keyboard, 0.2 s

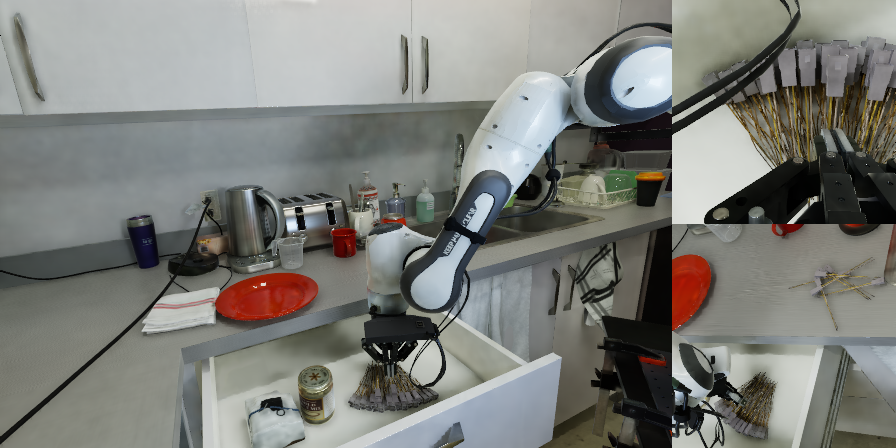R 89 513 635, 0 100 1, -100 0 1, 4. Camera 383, -2 24 97, 100 7 0

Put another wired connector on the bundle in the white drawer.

> a1 x4
